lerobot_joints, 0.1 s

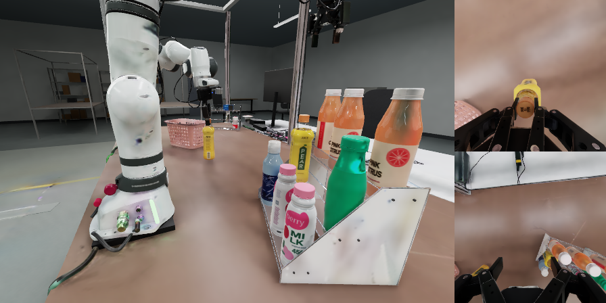R joints 1 8 -4 -76 3 88 0, 602 -539 522, 9 6 -99, -5 -100 -6, 87. L joints -33 37 -43 -87 32 117 -57, 321 -109 219, 9 -3 -100, -41 -91 -1, 31. Camera 19 -1100 377, 37 88 -29, 92 -38 0
{"right_j1.pos": 0.6, "right_j2.pos": 7.7, "right_j3.pos": -4.1, "right_j4.pos": -75.7, "right_j5.pos": 3.1, "right_j6.pos": 88.1, "right_j7.pos": 0.3, "right_grip.pos": 100, "left_j1.pos": -33.0, "left_j2.pos": 37.2, "left_j3.pos": -43.2, "left_j4.pos": -87.5, "left_j5.pos": 32.3, "left_j6.pos": 116.8, "left_j7.pos": -57.3, "left_grip.pos": 35}

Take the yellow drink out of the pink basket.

{"right_j1.pos": 0.6, "right_j2.pos": 7.7, "right_j3.pos": -4.1, "right_j4.pos": -75.7, "right_j5.pos": 3.1, "right_j6.pos": 88.1, "right_j7.pos": 0.3, "right_grip.pos": 100, "left_j1.pos": -33.3, "left_j2.pos": 38.2, "left_j3.pos": -42.4, "left_j4.pos": -88.5, "left_j5.pos": 33.2, "left_j6.pos": 119.0, "left_j7.pos": -58.0, "left_grip.pos": 0}
